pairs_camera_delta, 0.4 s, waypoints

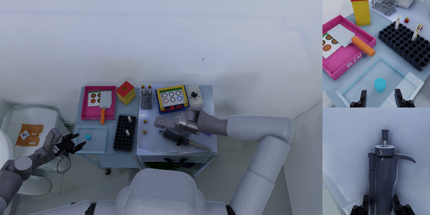R 94 160 1148, -7 39 92, 35 -85 39, 37. L -380 150 1062, 58 -29 76, 70 66 -28, 47. Camera 1134, 0 -40 -92

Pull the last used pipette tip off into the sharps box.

R: position x=+0 y=-3 z=+0 rotation rx=+0.3 ry=+0.0 rz=+0.2 grip=-37 | L: position x=+0 y=+0 z=+0 rotation rx=+0.0 ry=+0.1 rz=+0.1 grip=+1
